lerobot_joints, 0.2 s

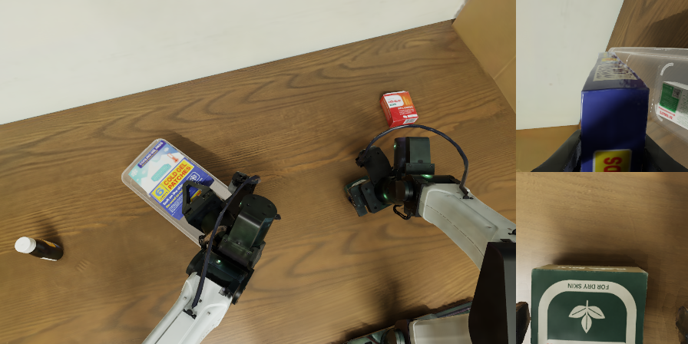R joints -17 95 47 -21 -10 -27, 326 -323 24, 36 6 -93, 18 -98 0, 88. L joints -47 100 57 2 -60 41, 388 63 163, 88 34 -32, -23 -29 -93, 27. Camera 154 -2 776, 35 -10 -93, -28 -96 0
{"right_j1.pos": -17.2, "right_j2.pos": 95.5, "right_j3.pos": 46.7, "right_j4.pos": -21.3, "right_j5.pos": -9.8, "right_j6.pos": -26.8, "right_grip.pos": 92, "left_j1.pos": -46.6, "left_j2.pos": 100.4, "left_j3.pos": 57.2, "left_j4.pos": 1.7, "left_j5.pos": -60.2, "left_j6.pos": 40.7, "left_grip.pos": 28}

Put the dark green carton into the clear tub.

{"right_j1.pos": -16.2, "right_j2.pos": 96.3, "right_j3.pos": 46.7, "right_j4.pos": -21.2, "right_j5.pos": -9.8, "right_j6.pos": -26.1, "right_grip.pos": 93, "left_j1.pos": -46.4, "left_j2.pos": 101.9, "left_j3.pos": 55.2, "left_j4.pos": 0.8, "left_j5.pos": -56.9, "left_j6.pos": 40.7, "left_grip.pos": 0}
